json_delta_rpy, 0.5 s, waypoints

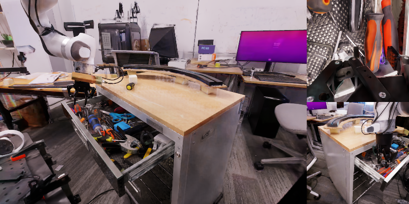R 435 305 -67, -26 7 -96, -93 25 27, 45. Camera 177 -492 263, 66 64 -40, 69 -72 0

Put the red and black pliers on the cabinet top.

{"arm": {"position": {"x": -12.1, "y": 6.6, "z": -33.5}, "rotation": {"roll": -0.4, "pitch": -0.5, "yaw": 3.0}, "grip": 0.53}}
